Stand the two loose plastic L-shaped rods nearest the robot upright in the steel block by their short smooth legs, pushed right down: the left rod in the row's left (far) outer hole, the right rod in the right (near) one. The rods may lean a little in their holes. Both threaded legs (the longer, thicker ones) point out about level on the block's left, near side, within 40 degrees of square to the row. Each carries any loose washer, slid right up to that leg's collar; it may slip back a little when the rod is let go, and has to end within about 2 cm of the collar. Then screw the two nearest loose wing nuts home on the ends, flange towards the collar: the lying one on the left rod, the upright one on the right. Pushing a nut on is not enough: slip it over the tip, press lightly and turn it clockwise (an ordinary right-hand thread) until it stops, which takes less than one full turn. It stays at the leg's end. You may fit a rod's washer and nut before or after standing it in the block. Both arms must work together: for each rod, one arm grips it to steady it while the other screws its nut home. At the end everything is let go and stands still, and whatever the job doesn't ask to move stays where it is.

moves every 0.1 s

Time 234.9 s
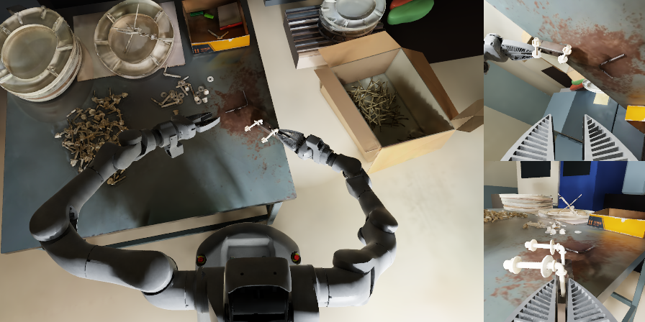C570 R543840406423526558558494581011e604778284 L478792400571546554430536562036e388709287

R512496491
R513494489
R505487488499503502531
R497481488497505504531
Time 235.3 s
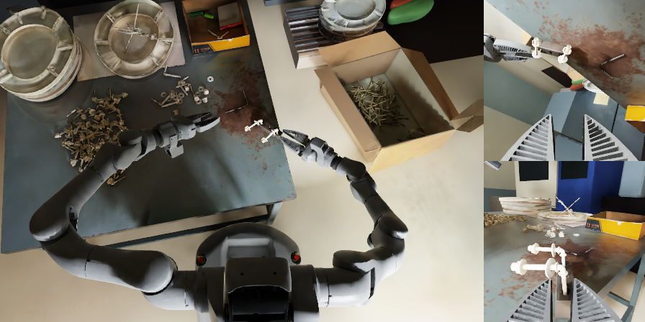C570 R545837403423525559560495580024e609776280 L478792400571546554430536562036e388709287

R490481484495505505518
R488481485495506504500
R486485491496505503500
R485490496497503503500e505498491
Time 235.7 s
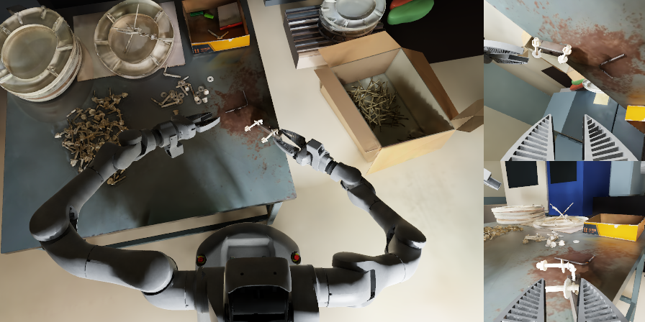C570 R540828399427524564566503575041e619770271 L478792400571546554430536562036e388709287

R485496505e494506500
R483504508
R489508507
R497507507
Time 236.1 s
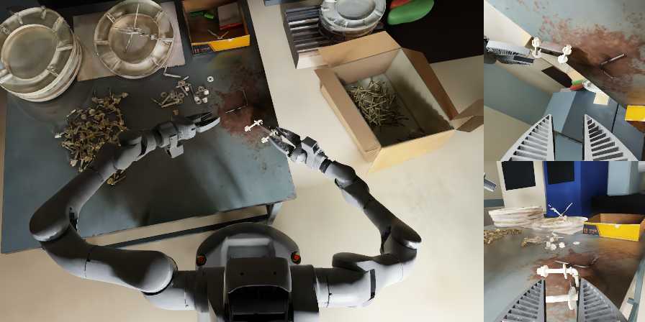C570 R536830401427524564567505574041e617773272 L478792400571546554430536562036e388709287

R500508503
R500506502
R500505501
R499504500
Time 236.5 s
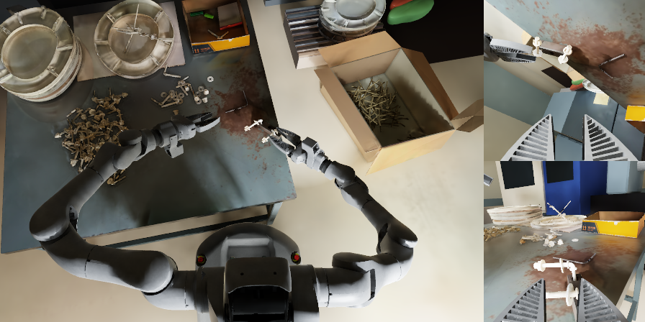C570 R537832402427524564567505574041e615774273 L478792400571546554430536562036e388709287

R499497499
R500493499
R510492493
R520495487
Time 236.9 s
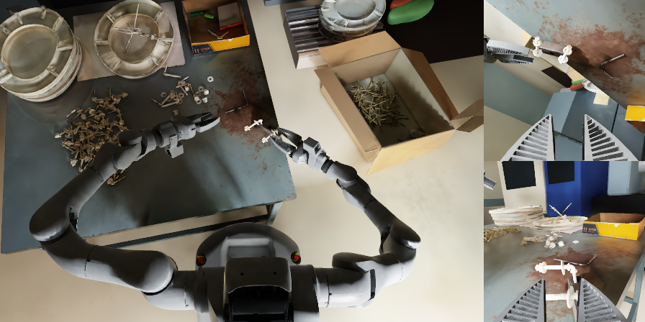C570 R539830400427524564567504574041e617773271 L478792400571546554430536562036e388709287

R524499485
R521501488
R518502491
R516502494
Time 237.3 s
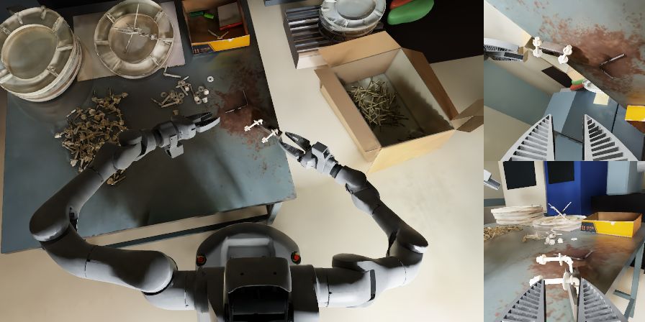C570 R546831395427524564566505575041e621770268 L478792400571546554430536562036e388709287

R511501496
R509500497
R508500497
R508500498
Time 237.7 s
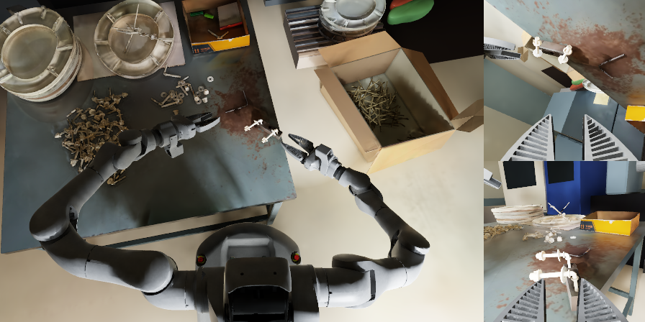C570 R549831394427524564566505575041e621770267 L478792400571546554430536562036e388709287

R507500498
R507499498
R507500498
R507500499
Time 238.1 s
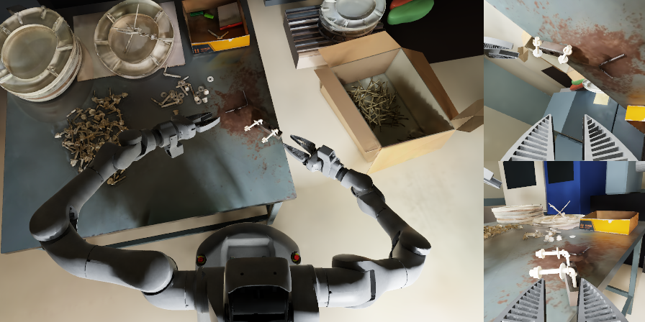C570 R551832393427524564566505575041e622770266 L478792400571546554430536562036e388709287

R505499500
R503498501
R502498501
R501498501
R501498501
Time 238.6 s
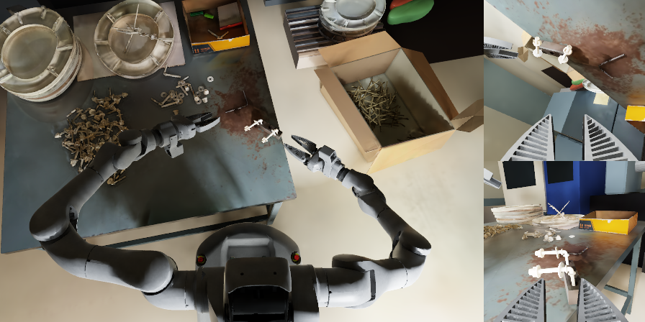C570 R552832393427524564567505574041e622769266 L478792400571546554430536562036e388709287

hold
hold
hold
hold
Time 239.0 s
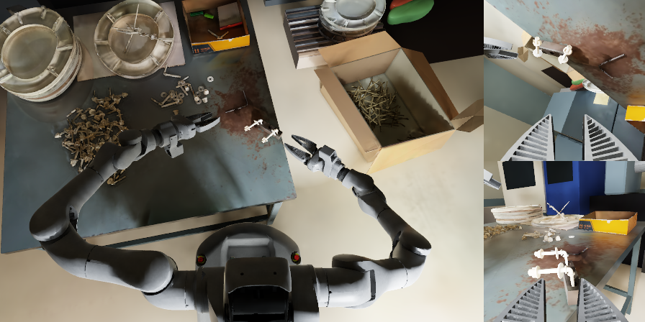C570 R552831393427524564567505574041e622769266 L478792400571546554430536562036e388709287

hold
hold
hold
hold
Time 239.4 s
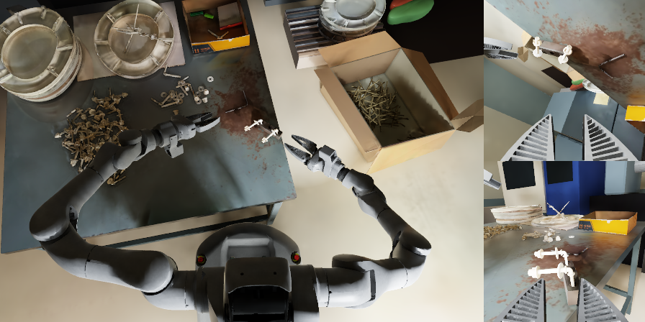C570 R552831393427524564567505574041e622769266 L478792400571546554430536562036e388709287

hold
hold
hold
hold
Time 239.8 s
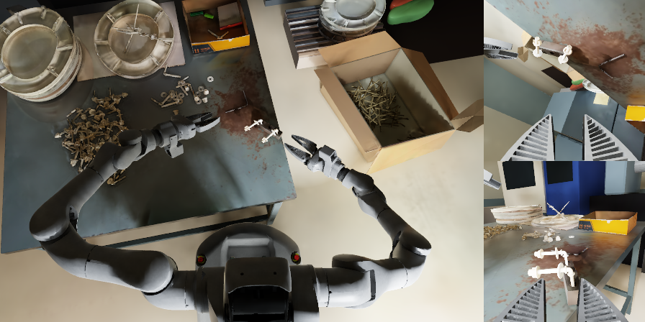C570 R552831393427524564567505574041e622769266 L478792400571546554430536562036e388709287

done
